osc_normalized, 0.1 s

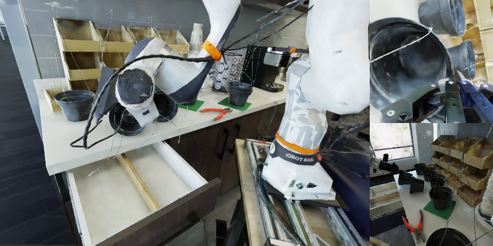R 560 -91 139, 39 -81 -43, -8 -50 86, 2. Camera 282 511 396, 11 -88 -47, -98 -17 9

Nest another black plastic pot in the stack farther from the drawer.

[-0.014, 0.011, 0.077, 0.076, -0.089, -0.078, 0.99]
